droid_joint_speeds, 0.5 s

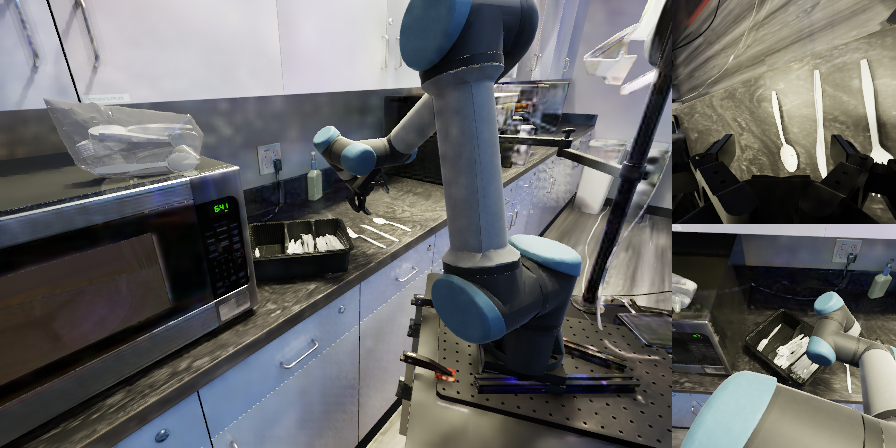R joints -225 -72 112 -132 -130 176, 366 -395 127, -43 -48 -77, 50 58 -64, 85. Camera 192 589 493, 28 -87 -41, -95 -30 -2

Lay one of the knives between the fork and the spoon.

[0.00, 0.00, 0.00, 0.00, 0.00, 0.00, 0.00]
